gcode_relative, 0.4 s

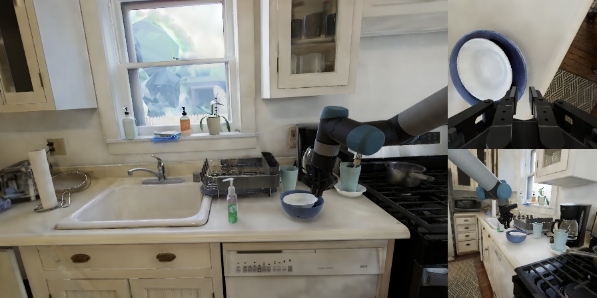R 545 -8 136, 20 -3 -98, -96 17 -21, 17. Camera 59 637 476, 85 -48 -22, -50 -87 -5

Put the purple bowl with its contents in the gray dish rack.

G91 G1 X1.2 Y-4.9 Z-14.2 A-0.3 B0.2 C-0.3 S17.3
